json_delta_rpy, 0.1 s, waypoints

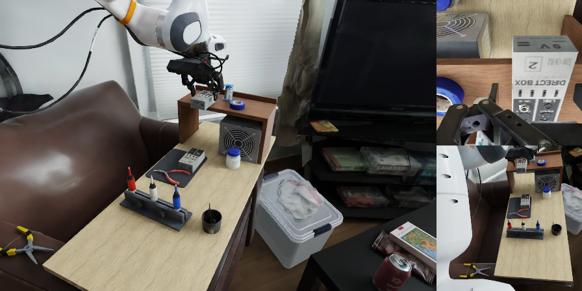R 817 -58 432, 30 -1 -95, 4 100 0, 85. Camera 45 -392 744, 81 29 -52, 36 -93 4

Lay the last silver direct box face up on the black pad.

{"arm": {"position": {"x": -2.6, "y": 1.2, "z": 0.0}, "rotation": {"roll": 0.1, "pitch": 0.3, "yaw": 0.7}, "grip": 0.91}}
